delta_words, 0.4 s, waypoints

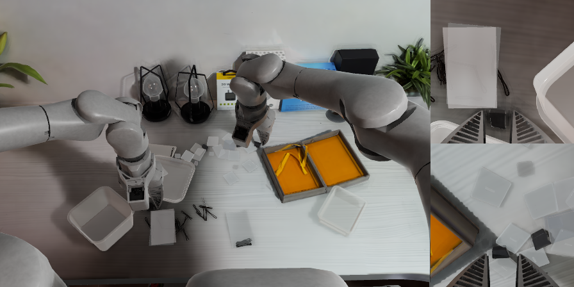R 115 862 777, 14 94 31, -90 -1 44, 34. L -182 870 556, -1 100 10, -99 0 -12, 32. Camera 891, -1 75 66, 100 1 0

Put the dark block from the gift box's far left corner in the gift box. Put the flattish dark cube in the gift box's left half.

R right 1 down 5 near 2 ccw 1 close 8 L right 1 down 2 away 2 tipaway 0 open 1
